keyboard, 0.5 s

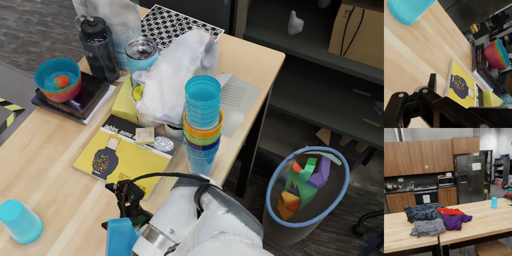R -184 778 351, -70 38 60, 14 -75 64, 88. Camera 910, 0 82 58, 100 0 0

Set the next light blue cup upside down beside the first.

> d55 r36 w16 i16 l8
